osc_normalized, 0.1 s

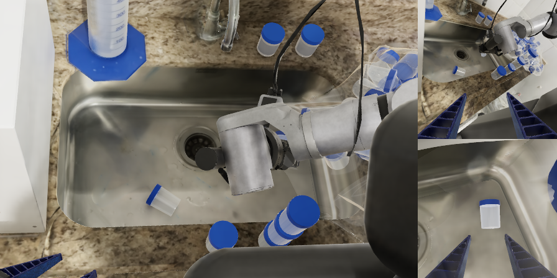R 404 -118 65, 42 -46 -78, -36 -88 32, 56. L 137 257 313, 57 -72 -39, -47 -68 57, 66. Camera 3 207 954, 43 -19 -88, -8 -98 17

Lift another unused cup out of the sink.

[-0.003, -0.020, -0.007, -0.007, 0.010, -0.006, -0.07, 0.000, 0.000, 0.000, 0.000, 0.000, 0.000, -0.27]
